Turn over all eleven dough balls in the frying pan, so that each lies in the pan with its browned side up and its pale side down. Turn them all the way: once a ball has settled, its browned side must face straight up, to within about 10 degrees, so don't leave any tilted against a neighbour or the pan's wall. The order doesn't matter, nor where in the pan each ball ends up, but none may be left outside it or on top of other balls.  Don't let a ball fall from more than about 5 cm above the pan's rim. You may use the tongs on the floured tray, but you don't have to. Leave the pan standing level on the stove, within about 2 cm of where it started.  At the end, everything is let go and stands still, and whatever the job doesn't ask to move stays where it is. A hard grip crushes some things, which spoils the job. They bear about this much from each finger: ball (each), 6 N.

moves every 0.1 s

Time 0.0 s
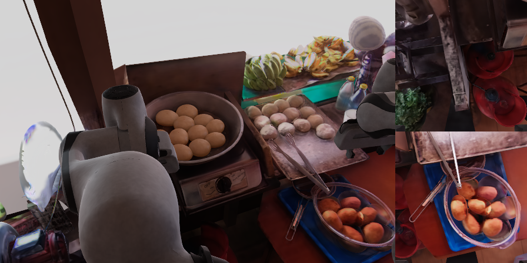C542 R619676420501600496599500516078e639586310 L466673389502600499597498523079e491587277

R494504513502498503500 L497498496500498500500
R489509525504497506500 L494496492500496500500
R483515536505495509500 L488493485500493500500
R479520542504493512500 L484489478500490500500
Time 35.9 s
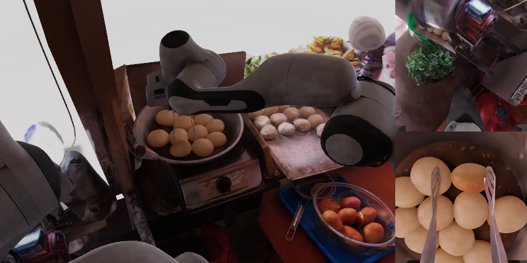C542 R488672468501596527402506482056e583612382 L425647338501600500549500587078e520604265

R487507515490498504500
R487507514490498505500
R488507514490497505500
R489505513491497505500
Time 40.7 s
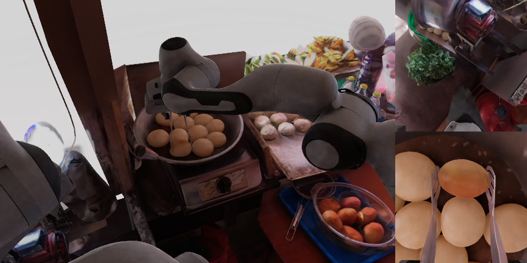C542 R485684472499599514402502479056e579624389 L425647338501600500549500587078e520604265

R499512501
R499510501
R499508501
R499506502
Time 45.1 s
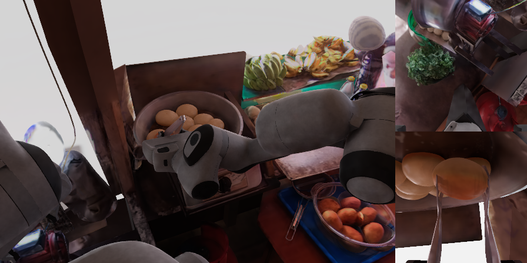C542 R480679448464518592407494465047e580602357 L425647338501600500549500587078e520604265

R515530490508498495514
R514524494506498494506
R510512498505498496500
R509501501504499498495
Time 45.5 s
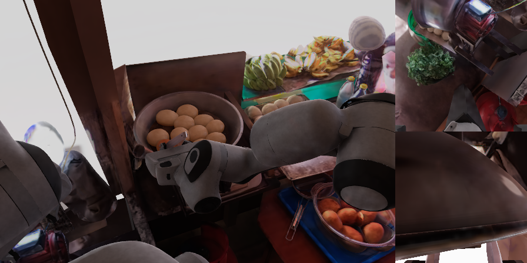C542 R482688445464515592407498464049e577604356 L425647338501600500549500587078e520604265

R508496502504499499500
R508494502504499499500
R508496501503499499500
R507498499
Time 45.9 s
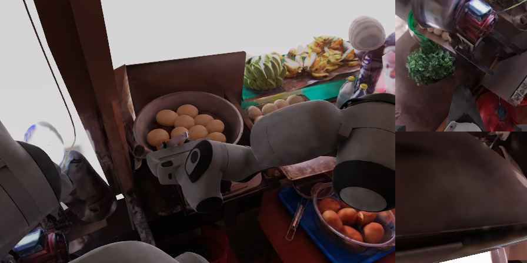C542 R483687446464513592407500463056e577604355 L425647338501600500549500587078e520604265

R506498498
R504498498
R502481502494500498500
R500465506489500496500
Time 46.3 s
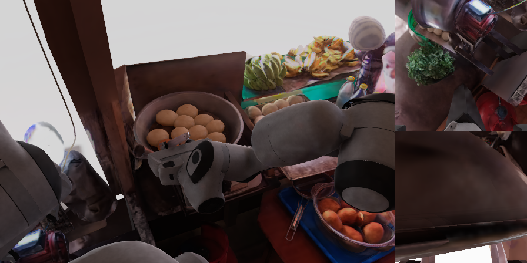C542 R484686446463513592407500463056e579603355 L425647338501600500549500587078e520604265

R497450512482500493500
R495441517478501491500
R493444520477503492500
R492453520479504493500
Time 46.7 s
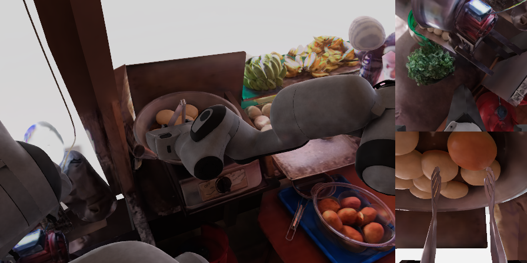C542 R485670450469534589406501467056e587597357 L425647338501600500549500587078e520604265

R493470518480506494500
R492483516481508494500
R493492516480510495500
R495495518480513496500
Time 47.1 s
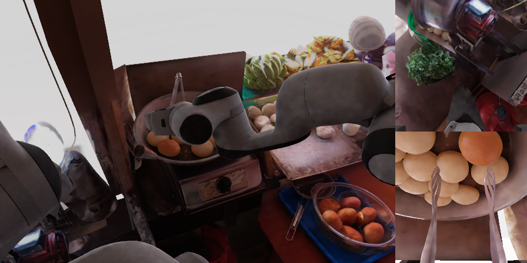C542 R487664454482553583402501478056e590595360 L425647338501600500549500587078e520604265

R497497521480514497500
R498498522480514498500
R498500524480514499500
R499502526480515500500
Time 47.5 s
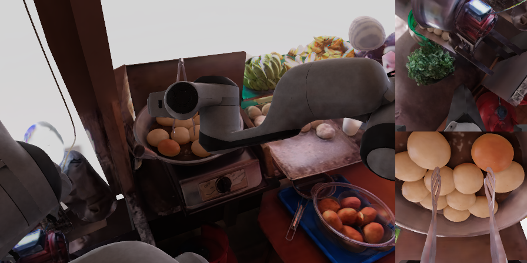C542 R491662458498569573400502496056e590596363 L425647338501600500549500587078e520604265

R499504527480515501500
R500505527479515502500
R501506527479514504500
R502506527479514505500
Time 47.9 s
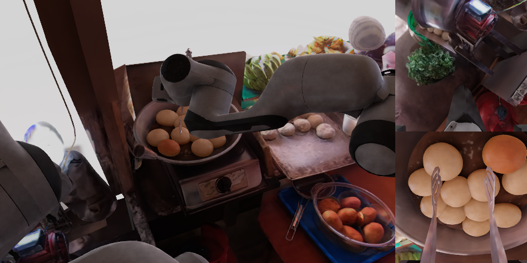C542 R497663464510581557401502514056e588599367 L425647338501600500549500587078e520604265

R504507526479514506500
R505507525479514507500
R506508524479514509500
R507509523479514510500
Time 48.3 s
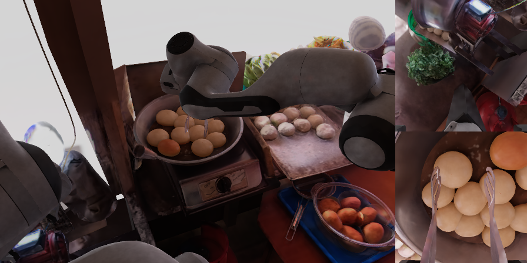C542 R503665468516591538405503532056e588602373 L425647338501600500549500587078e520604265

R509510522479514511500
R510510521480514512500
R512510519480514513500
R513510518481514514500
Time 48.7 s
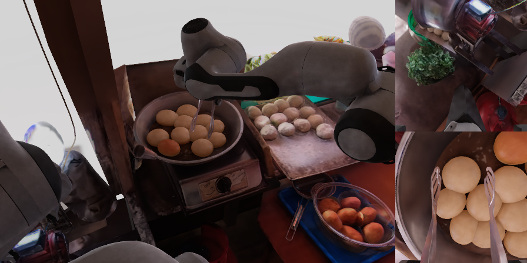C542 R511668472514597518412504548056e589604379 L425647338501600500549500587078e520604265

R514511516482514515500
R514511514482515516500
R515514512483516518500
R516517509483516518500
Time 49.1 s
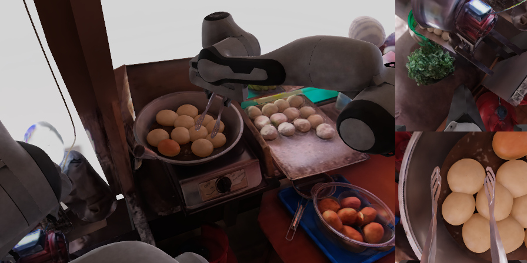C542 R519672475504600500421504561056e593604383 L425647338501600500549500587078e520604265

R509513507488512515500
R507513504490510514500
R503510502492509514500
R501509502492509514500
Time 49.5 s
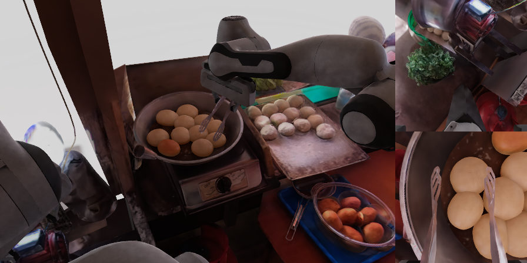C542 R525678476496599488427505569056e596604386 L425647338501600500549500587078e520604265

R502507503494508514500
R501505504495507513500
R499504505496505513500
R497503505496504512500
